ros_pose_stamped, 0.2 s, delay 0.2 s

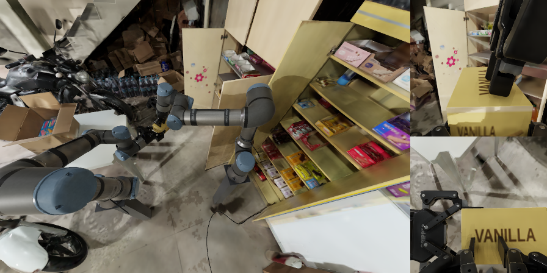R 345 78 456, 13 20 -97, 74 -67 -4, 35. L 348 91 405, 72 -66 -22, -67 -74 0, 79. Camera -324 -13 1188, 57 -20 -80, -21 -97 10
right_pose: {position: {x: 0.3447, y: 0.0776, z: 0.4559}, orientation: {x: -0.908, y: -0.403, z: -0.099, w: 0.064}}
right_gripper: {position: 0.0346}
left_pose: {position: {x: 0.3477, y: 0.0913, z: 0.4052}, orientation: {x: 0.728, y: -0.281, z: 0.583, w: 0.226}}
left_gripper: {position: 0.0792}

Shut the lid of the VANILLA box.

right_pose: {position: {x: 0.3418, y: 0.0641, z: 0.4959}, orientation: {x: -0.908, y: -0.402, z: -0.100, w: 0.064}}
right_gripper: {position: 0.0347}
left_pose: {position: {x: 0.3474, y: 0.0911, z: 0.4051}, orientation: {x: 0.728, y: -0.281, z: 0.583, w: 0.226}}
left_gripper: {position: 0.0612}
